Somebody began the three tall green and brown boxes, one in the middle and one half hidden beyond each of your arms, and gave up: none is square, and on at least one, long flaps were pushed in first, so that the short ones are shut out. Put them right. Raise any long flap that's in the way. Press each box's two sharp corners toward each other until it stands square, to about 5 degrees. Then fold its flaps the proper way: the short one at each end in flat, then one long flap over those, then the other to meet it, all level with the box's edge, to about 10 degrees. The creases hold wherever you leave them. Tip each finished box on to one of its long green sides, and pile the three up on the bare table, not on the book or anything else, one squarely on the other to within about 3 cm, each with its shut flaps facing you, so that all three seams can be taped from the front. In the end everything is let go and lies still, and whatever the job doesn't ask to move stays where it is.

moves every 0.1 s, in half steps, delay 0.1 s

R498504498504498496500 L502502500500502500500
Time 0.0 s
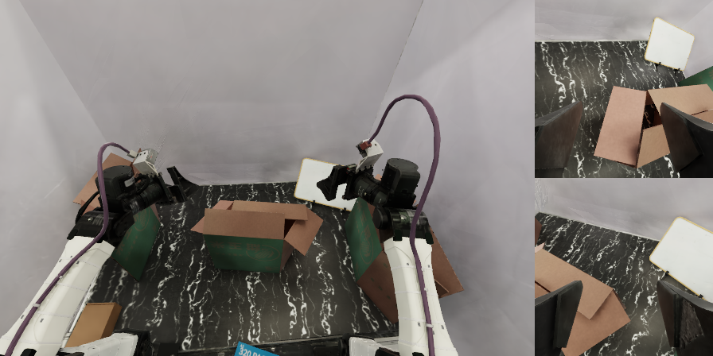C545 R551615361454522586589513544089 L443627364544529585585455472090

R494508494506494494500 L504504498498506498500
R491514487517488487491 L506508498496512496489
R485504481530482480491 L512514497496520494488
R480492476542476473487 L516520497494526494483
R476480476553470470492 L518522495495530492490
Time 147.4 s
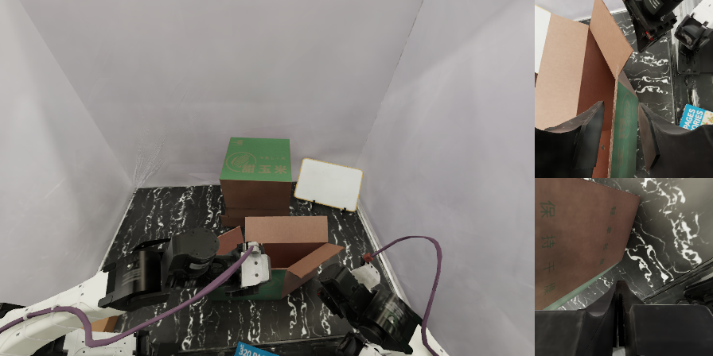C545 R548671302502581558566543438000 L502629295587543524514525404035

R504534522489454515500 L436506503481432480500
R503532544501452518500 L443512512483430481494
R503524564512450521500 L447516516483430481500
R489512559517452519500 L454510524489442485500
R490502571527454520500 L454510526489442483500
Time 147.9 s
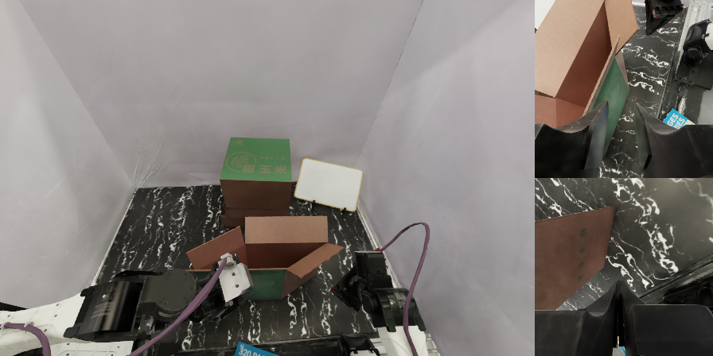C545 R559679307495587549567540437000 L495632291581538545543514411028

R491494584536454521500 L452514526489438481500
R501488592544460522500 L444526522487434481492
R504484597550464522500 L440532525488432479492
R493472590555462520500 L427540534490428479491
R487462583559464519500 L417550540489426481500
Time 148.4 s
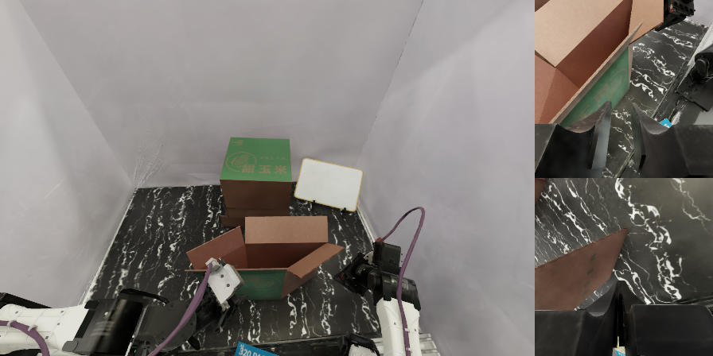C545 R563682318481580558569553450000 L491637291569535564568501426020

R482458573559466517500 L405556541491430481493
R481456565559468515500 L394560544495432486495
R478462552551472512500 L403552540499442490500
R478462544547474510500 L399546540501446492500
R477464538545474510500 L397548540503450492500
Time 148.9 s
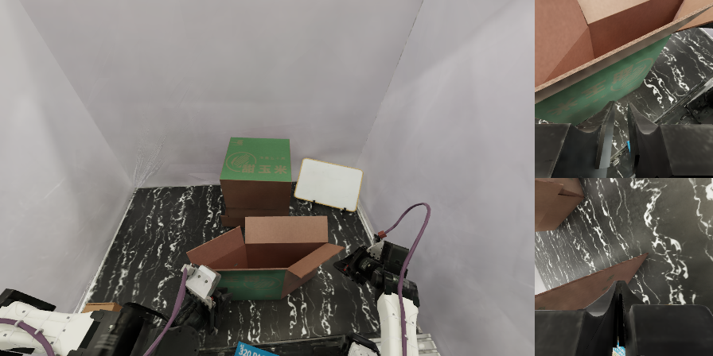C545 R563680327472565571568565467000 L480647294551534579586486451014

R479462536545476510500 L388556541504450494500
R477464532545476510500 L382558545506450496494
R476462530547478510500 L382554545506452496494
R474460528547478510500 L382552547508452497500
R476458522541480509500 L401534540510462499500
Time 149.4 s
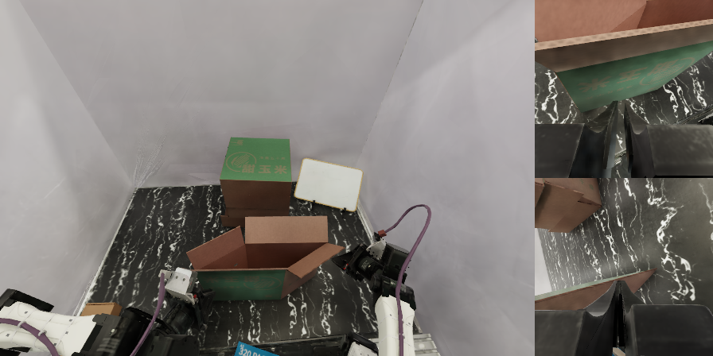C545 R562680331467553578567571480000 L466659298534536587594477473006

R476456522542480507500 L400532546512460499500
R476458520544480507500 L400532550514458499500
R473464516544478507500 L395536556514456501500
R473462514545478510500 L401534560514454499494
R473458514548478508500 L413526559516456497494
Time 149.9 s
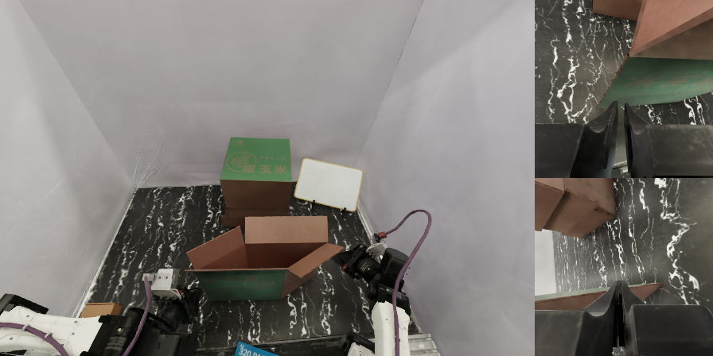C545 R561679333464540584565576492000 L454668304517537591595470494001

R473456512548478506500 L425520556516458497500
R473456508540480503500 L447506540516472501500
R475454506538480501500 L459500539516474501500
R476458504536480501500 L463498537514476503500
R474466500534480501500 L461502539514474505500
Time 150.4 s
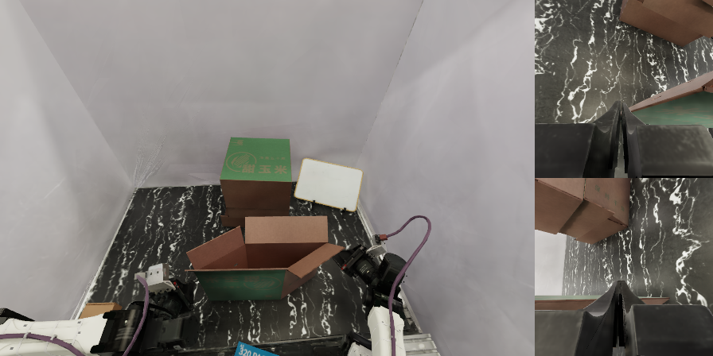C545 R561678336461527588563578504000 L448673310503536593592462512000

R474470498530480502500 L463502535513478509500
R474470496528480500500 L466502529511482511500
R474470496524480500500 L466502523511486515500
R474474494524480500500 L466502521509484515500
R475476492524480500500 L466504521509484517500
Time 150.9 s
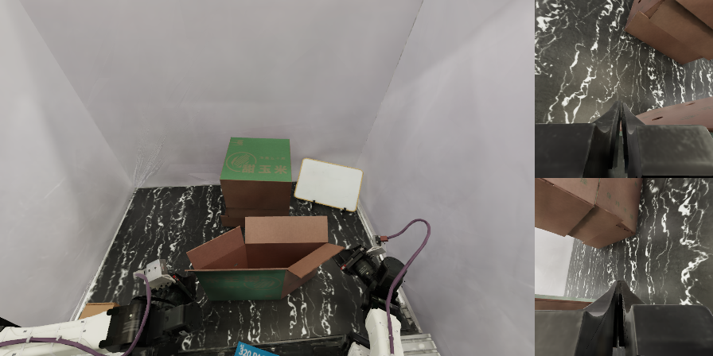C545 R560676337460519590562578511000 L447673315497535594587456519000

R475480492522480500500 L464506523507482517500
R475478490520482498500 L464504519507486517500
R477476490518482497500 L465502513507490517500
R477478488516482497500 L465502507507492519500
R477482488514482497500 L465500505507494519500
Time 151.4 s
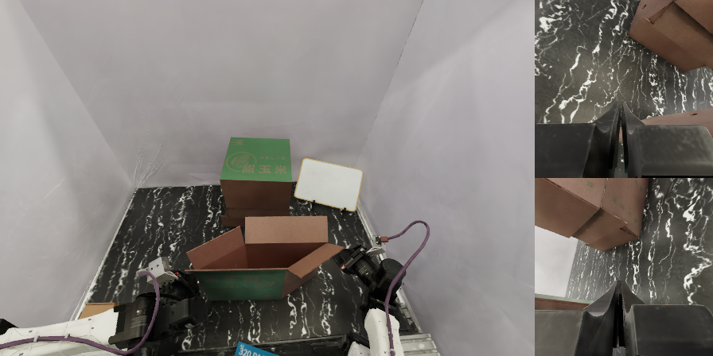C545 R559676337459515590561578515000 L448675317492534594586455524000

R479484488512484497500 L464500503506494521500
R483488491510488497500 L464500503506494521500
R489490493506492498500 L464498503507494519500
R494494496504494498500 L470496504505494516500
L478496502503496512500
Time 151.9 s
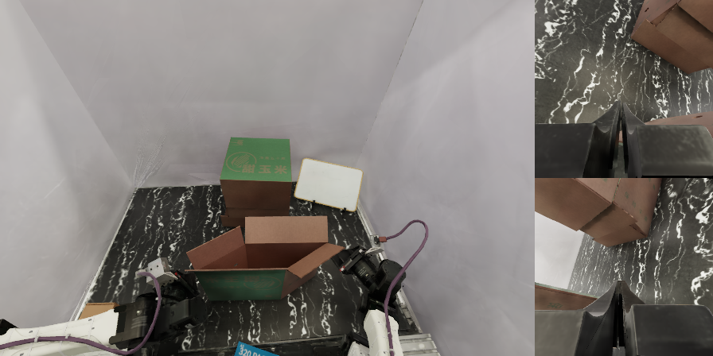C545 R557674336453510588560576523000 L445675317489532594588459524000

L488498501501498508500
L496498500
R504502502 L500500500
R504502502
R504502502
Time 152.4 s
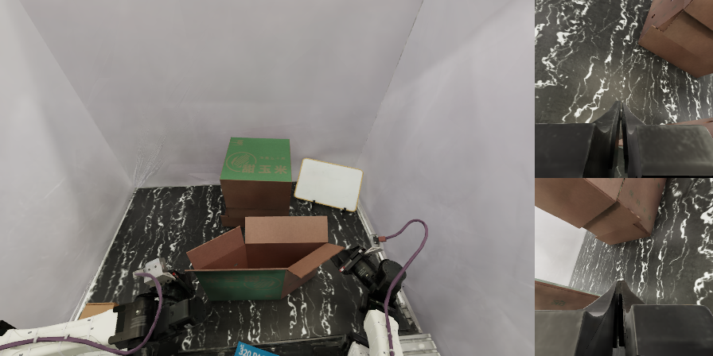C545 R556674335452510587560576525000 L443675317487531594589463525000

R504502502
R502502502
R502502502 L504500500
R502502502
R502502502
R502502502 L504500500
R502500502
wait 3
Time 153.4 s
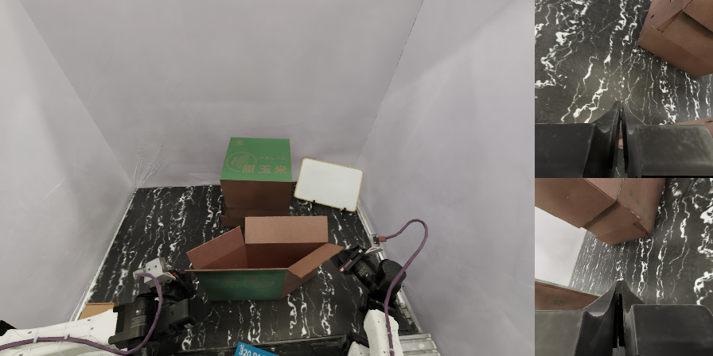C545 R557674336452510587560576524000 L443674318487531594589462525000

hold
R500500504 L504500494
R497500508500502502500 L511500491
R491500509 L519498487498498500500
R485496511 L529494486
R473492508 L535486491500498494500
R469492506 L531484494503498492500
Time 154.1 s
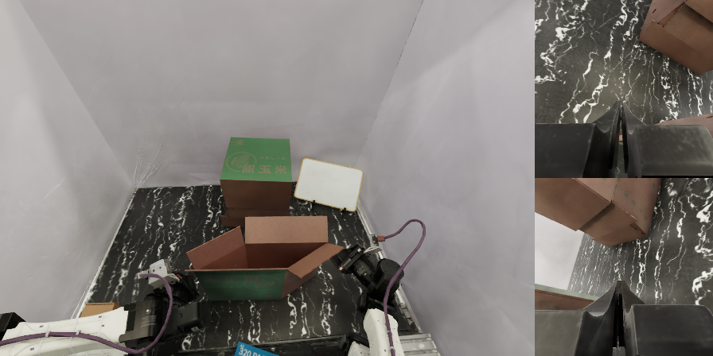C545 R555675337453512587560577522000 L447676316486533593590466526000

R467488511 L521476494505498490500
R467484515 L519472491505498492500
R462482527 L515472487504498494500
R461478535504504502500 L509470487504498496500
R447476542 L505470490504498494500
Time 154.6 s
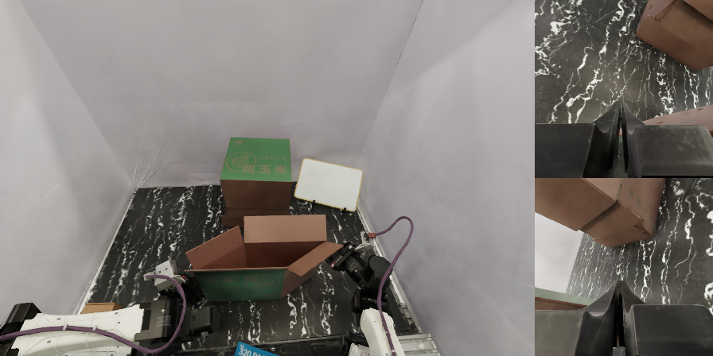C545 R549675340454512588561576521000 L449675314485534593590466527000

R438472547506500504500 L509468493505498490500
R430474547506500504500 L508472497507500491500
R428472547508500505500 L510474499507500491500
R427470540508502505500 L510478501505500492500
R425470536508500505500 L510476501505500492500
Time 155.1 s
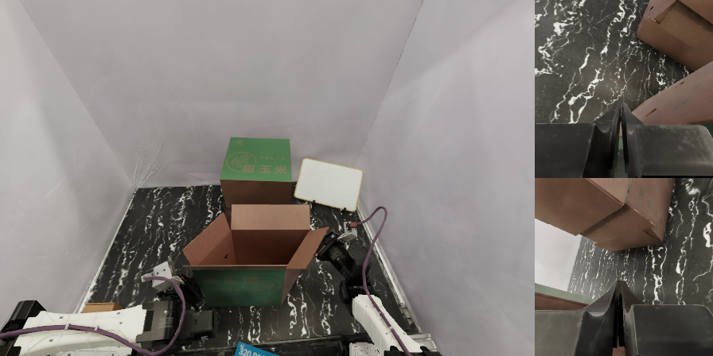C545 R537675349454515588562576519000 L449673314485533593589464528000

R425468530510502505500 L512474501505500492500
R428468526510502505500 L512474501505500492500
R452468518509502507500 L510476501504500494500
R457470515509502507500 L508480503504500494500
R459472511508500507500 L508482503504500496500
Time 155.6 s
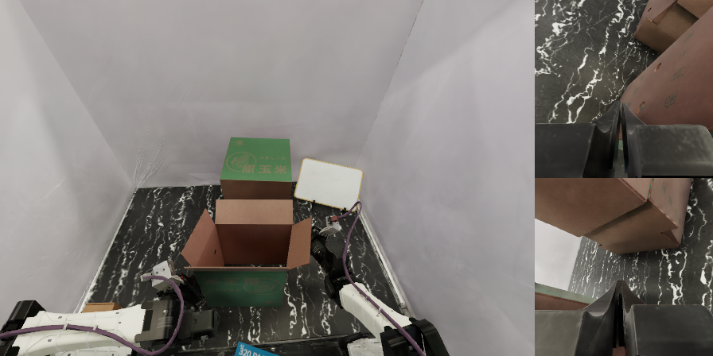C545 R526674352455515588563575519000 L449672314485534593589463528000

R461472509508498507500 L508484503504502496500
R461480507508496507500 L508488505504502494500
R465486507508496507500 L508494507504502496500
R471486506508496507500 L504496506
R473492506506494506500 L499504508
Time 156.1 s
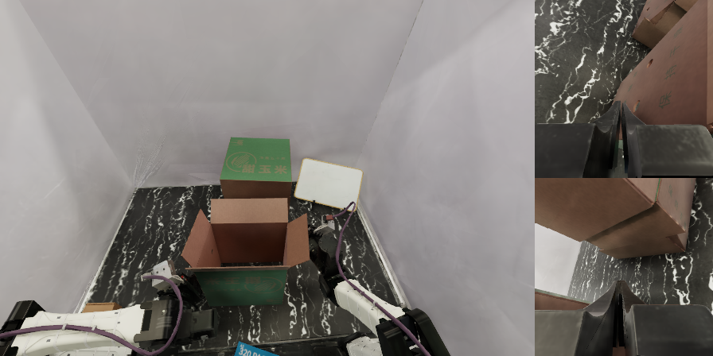C545 R523674355458513590563575519000 L450672314486533593588462527000

R476496502504492506500 L495510510
R476500502504492504500 L491514509
R480502502502492504500 L486518505
R486500503502492504500 L482518503504500506500
R488490501504490506500 L480516500502500506500
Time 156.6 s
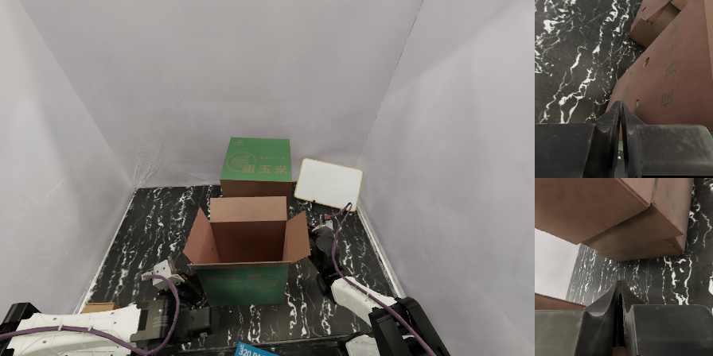C545 R522677356458515590564575517000 L451673315488533594588459526000

R490482501508492507500 L478512498
R490478501508492507500 L482508499
R488480501508492505500 L484508499502498506500
R490480499508492505500 L486510501502498506500
R490480499508492505500 L486510501502498506500
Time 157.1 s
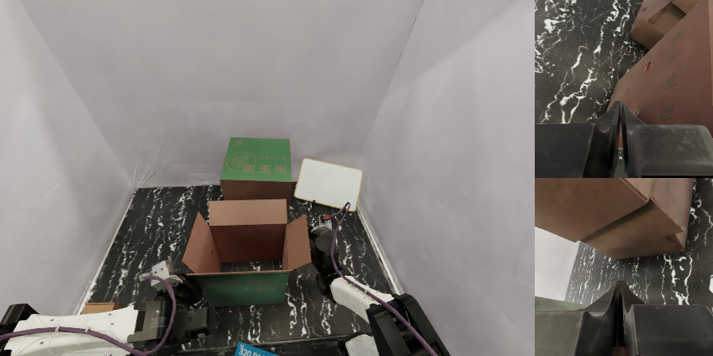C545 R522678356457515589563575518000 L450673314488533594587459526000

R490478499508494507500 L488510501502500506500
R490478499508494507500 L488510501502500506500
R492480501508494505500 L488508501502500506500
R494482502506496504500 L492504501
R496486502504498504500 L496500502
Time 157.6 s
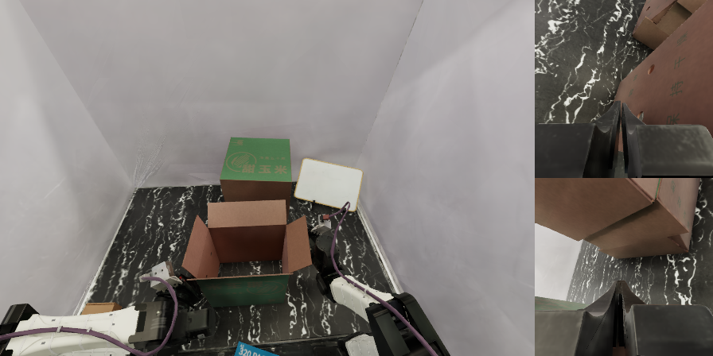C545 R521677356454513588562576521000 L448674314487533594588460526000

R498488502
R498490502
R500492502
R500494502
hold
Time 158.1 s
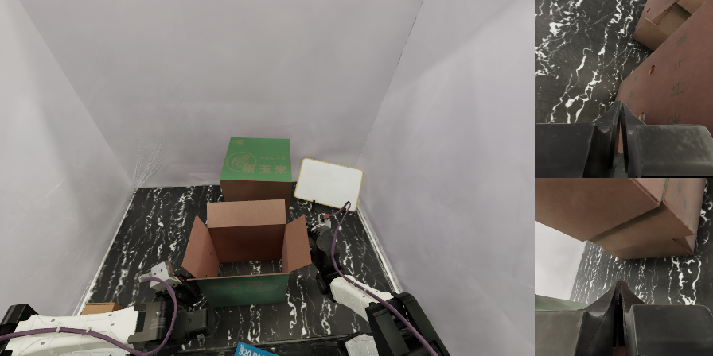C545 R520675356454511588560577522000 L448674315487532594588461526000

hold
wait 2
R509502507502500496500
R517504513504500494500
R530510530511498487500
R539520543518496477500
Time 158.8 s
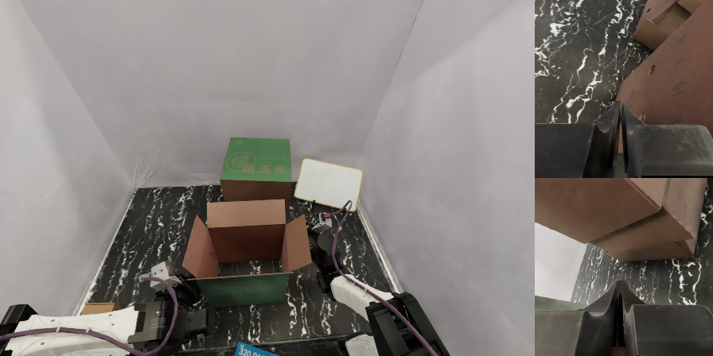C545 R522674358454509588560576523000 L448674315487532594589461526000

R538528551527492466500
R534528551534490456500
R524518546542486453500
R521512544546486449500
R517508537548486450500
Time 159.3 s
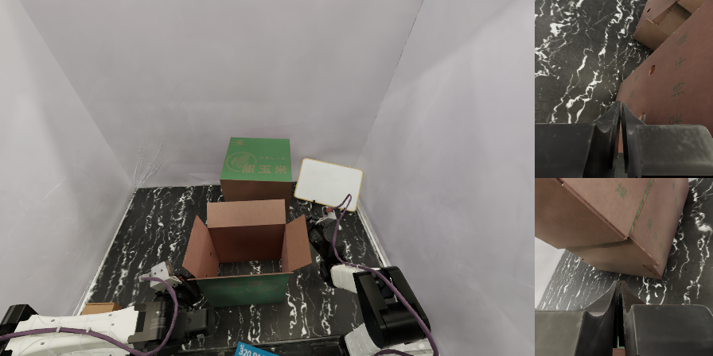C545 R529680369453506588573559535000 L448674315487532594589461526000

R515506535548486450500
R512504531548488448500
R510504529546488447500
R508506525546490447500
R508508525544490449500
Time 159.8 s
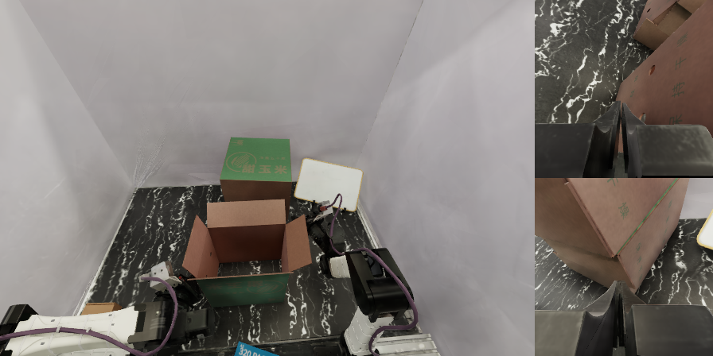C545 R531681375446497584581527553000 L448674315487532594589461526000

R508512523544490449500
R506514523542492449500
R506512523542492449500
R504514520542492449500
R506516523542492449500
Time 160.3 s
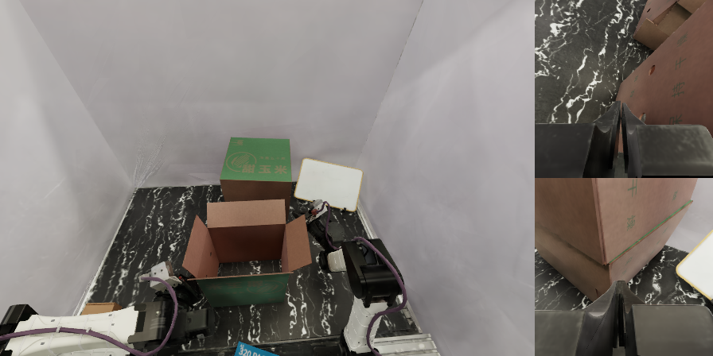C545 R532681380440491579580491560000 L448674315487532594589461526000

R506518521540494449500
R506520523540494449500
R506520521540494449500
R508522523540492449500
R510526523538494449500
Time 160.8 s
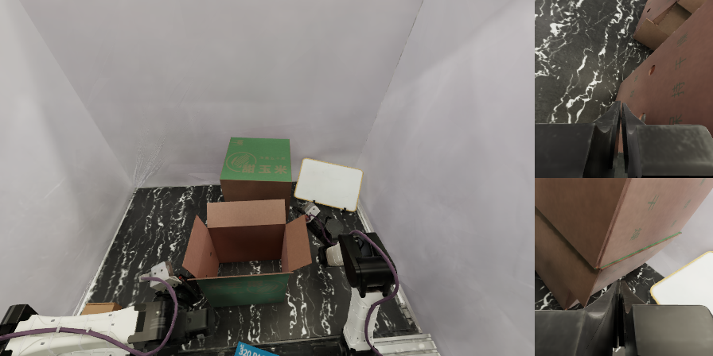C545 R532681385433489573569455557000 L448674315487532594589461526000

R508528523538494451500
R508528523538494451500
R506530523536494451500
R508532525536494451500
R510534525534494451500
